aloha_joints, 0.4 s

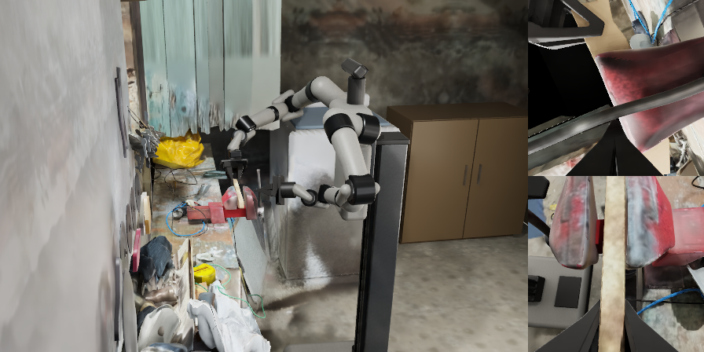R joints -39 60 -46 -123 21 28 -55, 401 -57 100, -3 64 -77, 100 4 0, 16. L joints -15 63 -89 -137 -107 62 -14, 330 41 116, 94 -33 -11, 4 41 -91, 0. Camera 500 1795 814, -10 -93 -34, -99 11 0
[-0.267, 1.094, -1.562, -2.384, -1.865, 1.080, -0.238, 0.00, -0.676, 1.053, -0.811, -2.150, 0.368, 0.482, -0.966, 0.17]

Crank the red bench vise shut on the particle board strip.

[-0.211, 0.681, -1.550, -2.103, -1.984, 1.049, -0.554, 0.00, -0.676, 1.053, -0.812, -2.149, 0.368, 0.481, -0.967, 0.00]
